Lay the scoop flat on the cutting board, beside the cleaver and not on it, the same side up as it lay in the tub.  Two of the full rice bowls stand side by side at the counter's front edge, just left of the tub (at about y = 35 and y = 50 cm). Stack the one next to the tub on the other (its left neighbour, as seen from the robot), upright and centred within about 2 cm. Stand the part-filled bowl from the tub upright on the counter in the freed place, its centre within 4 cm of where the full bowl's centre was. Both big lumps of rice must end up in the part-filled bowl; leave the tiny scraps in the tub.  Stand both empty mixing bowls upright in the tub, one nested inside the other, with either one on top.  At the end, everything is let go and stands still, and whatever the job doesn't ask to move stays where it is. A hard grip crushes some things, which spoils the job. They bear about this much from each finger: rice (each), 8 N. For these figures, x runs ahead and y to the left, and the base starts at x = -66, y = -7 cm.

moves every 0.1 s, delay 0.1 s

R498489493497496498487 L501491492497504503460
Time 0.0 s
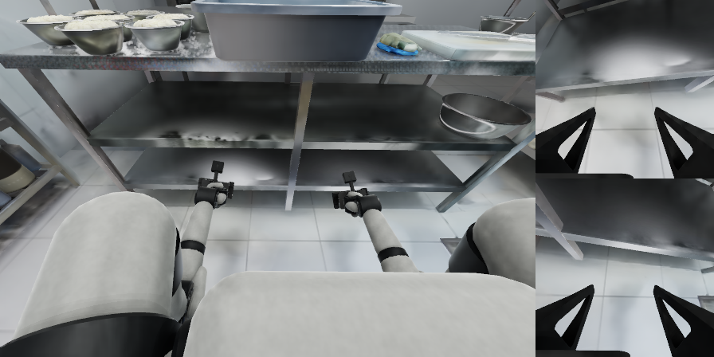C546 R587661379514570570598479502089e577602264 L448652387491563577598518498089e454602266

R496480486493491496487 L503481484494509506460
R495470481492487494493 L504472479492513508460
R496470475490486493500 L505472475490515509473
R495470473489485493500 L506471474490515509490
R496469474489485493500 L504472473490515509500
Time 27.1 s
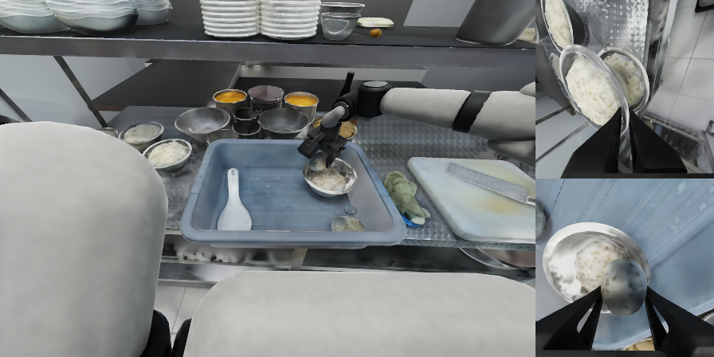C546 R544602367500600500432500573058e595526295 L366594316503584554497554416010e415507243

R502511501 L499504496498500501519
R502505501 L500504496498500500519
R503501502 L501504496498501500515
R503501503 L502510492496501500500
R503501503 L501509493496500500500
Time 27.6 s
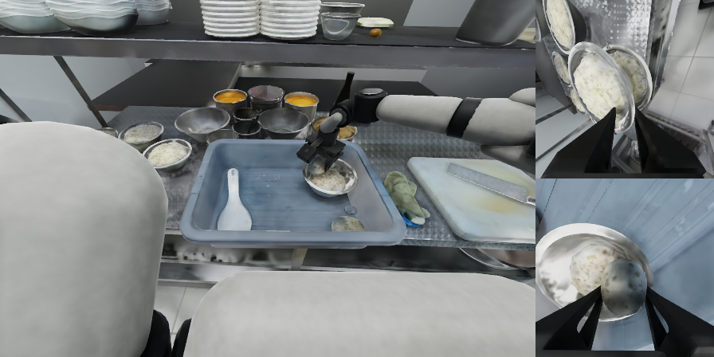C546 R544604367499600500432500573058e595528295 L365593317502583556497556417028e415507243

R503501502 L502507496
R502500501 L502506496
R502500501500500500507 L501504496
R502500501500500500507 L500503497
hold
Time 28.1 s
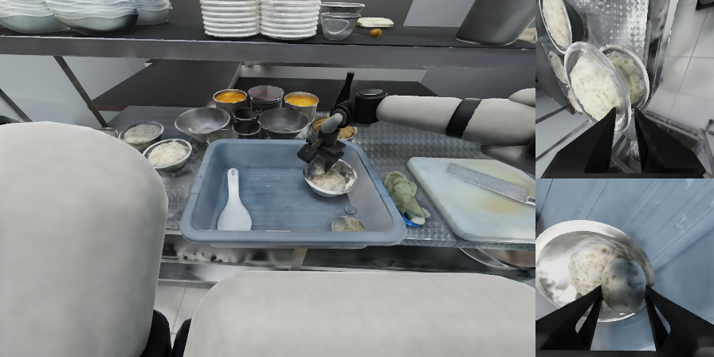C546 R544605367500600500432500574064e595528295 L365594316502584555497555416028e415507243

hold
hold
hold
L500490494
L500480488
R500487500 L506472488501502500500
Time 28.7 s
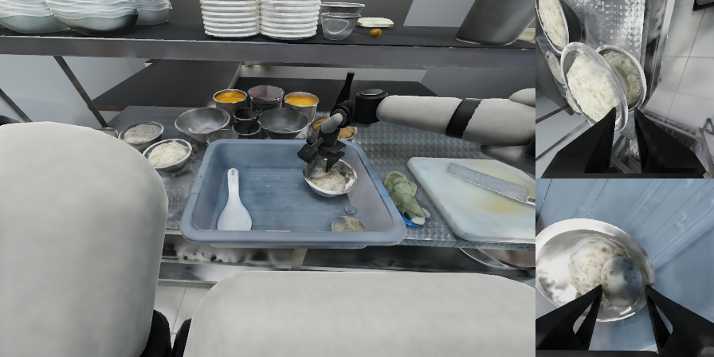C546 R544605367499600500432500573064e595527295 L365592313502585553497553415028e416505242

R500474500 L512468492502504500500
R497465499 L528478502502508500500
R495460499 L537486509501510500500
R481469493502494500492 L542489514501511499500
R468478487504488499492 L540489514501511500500
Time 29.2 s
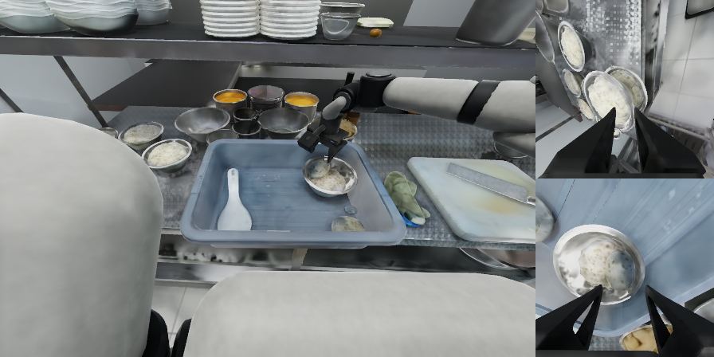C546 R542592367499600501430499572061e594523295 L380584314511584553485554417028e420499235

R453487482506483499495 L537488514502510501500
R444493480507480499500 L538488514502510500500
R439495479507478500500e482494510 L538488514501511500500
R441494479508478499500e480494510 L538489514501511501500
R441495480508479499500 L530489513502509501500
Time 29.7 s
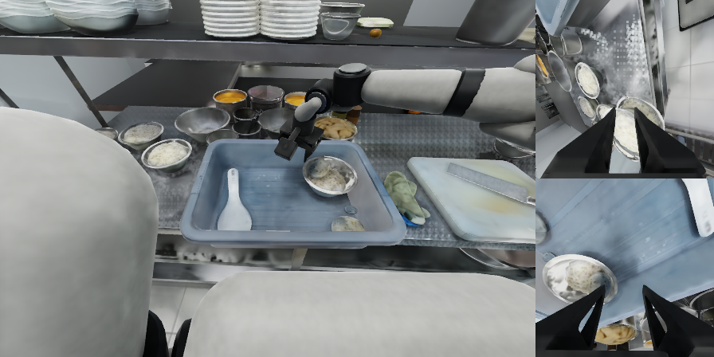C546 R517588359499599513411493545056e588520297 L400581320520584550470554421028e421498231

R440499478508478499500 L523490511502507500500
R445507479507479499500 L511493506501503500500
R449511480507480500500 L505494504
R455517483506482500500 L502495503
R460522484505483499500 L501495503
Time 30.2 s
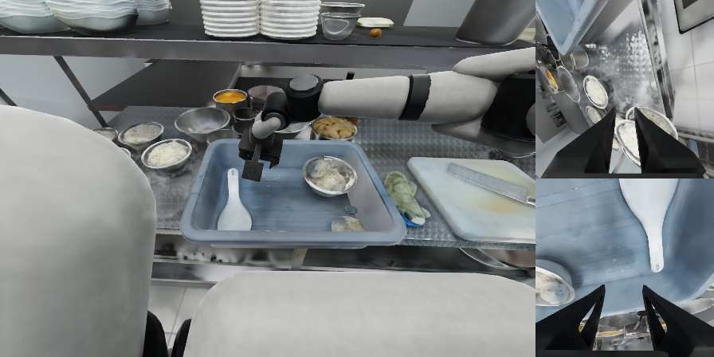C546 R491591351493596527401490511056e577523303 L405580321523584549466554423028e422497231

R463527485505484499500 L501495503
R465529486505485500500 L501495503
R471524487503487500500 L501496503
R477520489502490500500 L501497502
R488510495502495500500 L501498501
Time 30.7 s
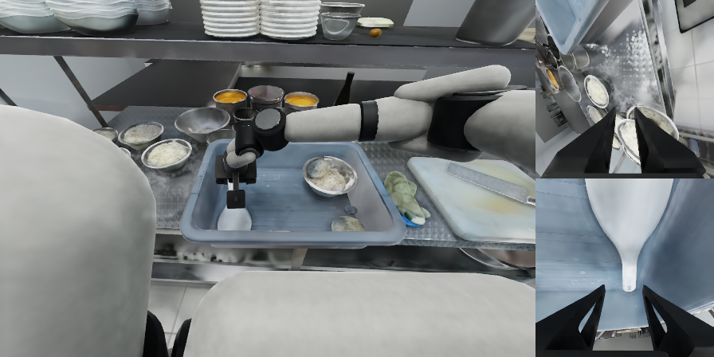C546 R476604346487594533401491486056e567529307 L405579322523584550466555424028e422497231

R496504496
hold
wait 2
R498507506
R497514512499501500500
R497519511
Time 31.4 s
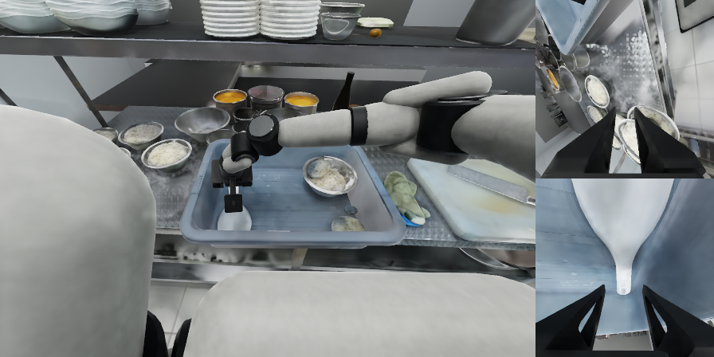C546 R475607348487594533401492485056e564531308 L405579322523584550465555424028e422497231

R496518506
R495518504
R496520504
R496521504
R496519503
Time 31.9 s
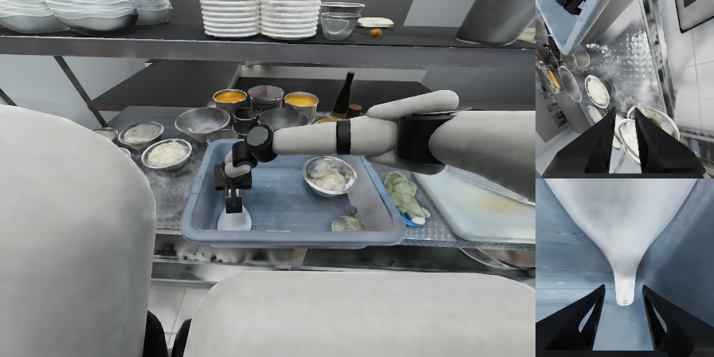C546 R474616352487594533401491486056e560536309 L405579322523584550465555424028e422497231

R497511500
R498504498
R499501499500500500460
R499501499500500500460
R500501499500500500460
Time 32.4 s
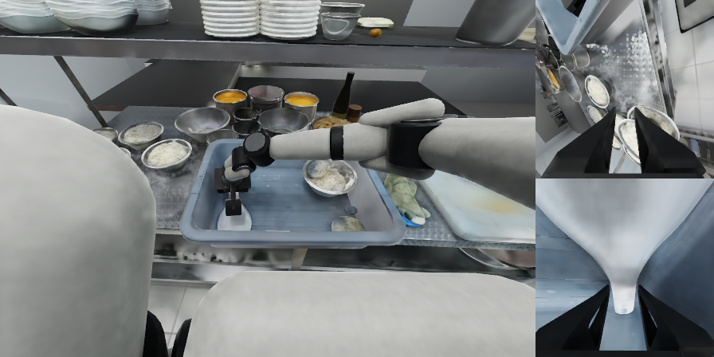C546 R473619352487594532401491485042e559539309 L405579322523584550465555424028e422497231

R500501499500500500460
R501501499500500500460
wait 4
R500486500
R500471500
R498452499
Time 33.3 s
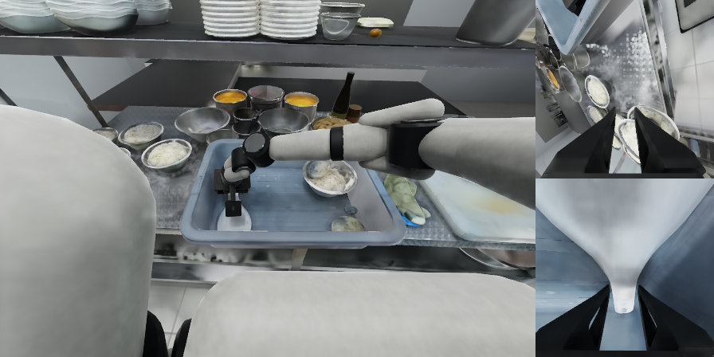C546 R473617351487594531402491485042e559536308 L405579322523584550465555424028e422497231

R497439503
R500437504
R502439504
R514443501501503499490
R525446500501506500490
